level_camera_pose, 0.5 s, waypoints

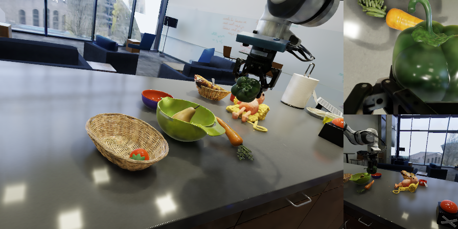R 293 140 653, 1 100 0, -74 1 67, 73. Camera 314, 9 39 92, 97 -23 0
R573535413501600500426501567073

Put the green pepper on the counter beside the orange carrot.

R588548424501600499423501564033
